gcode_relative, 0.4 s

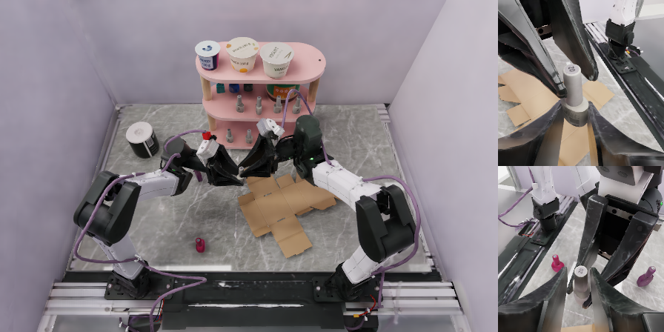R 254 0 273, -32 95 0, 95 32 -1, 27. L 254 6 225, -30 -95 5, -95 30 3, 25. Camera -187 -25 966, 54 1 -84, 1 -100 0

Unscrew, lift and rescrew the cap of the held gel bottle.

T1 G91 G1 X0.6 Y0.0 Z0.5 A0.0 B-0.1 C-0.1 S26.0
T2 G91 G1 X0.0 Y0.0 Z0.0 A0.0 B0.0 C0.0 S0.0
